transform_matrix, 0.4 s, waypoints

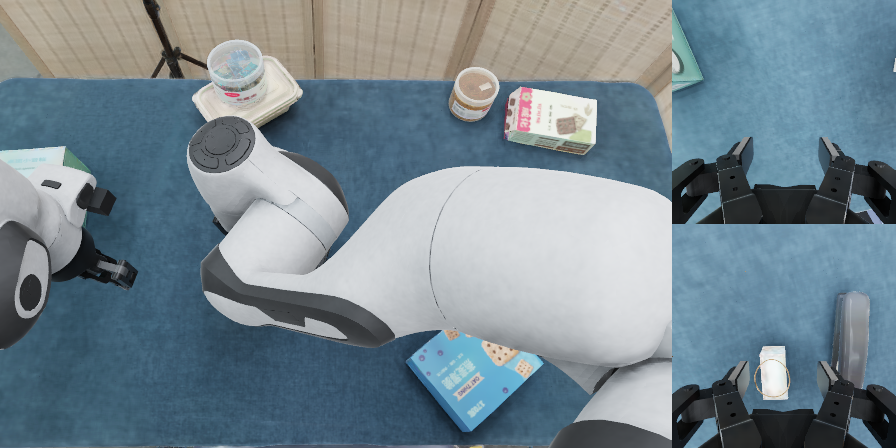R 467 124 85, 2 -1 -100, -19 -98 1, 60. L 378 341 152, 0 0 -100, -16 -99 0, 58. Camera 227 -2 827, 36 2 -93, 8 -100 1
right matrix: 0.982 -0.187 0.016 0.467 -0.187 -0.982 -0.011 0.124 0.017 0.008 -1.000 0.085; gripper: 0.060
left matrix: 0.987 -0.162 0.002 0.378 -0.162 -0.987 -0.002 0.341 0.003 0.001 -1.000 0.152; gripper: 0.058

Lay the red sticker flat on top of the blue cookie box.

right matrix: 0.958 -0.287 0.000 0.518 -0.287 -0.958 0.002 -0.037 0.000 -0.002 -1.000 0.095
left matrix: 0.987 -0.163 0.003 0.379 -0.163 -0.987 -0.002 0.341 0.004 0.001 -1.000 0.152
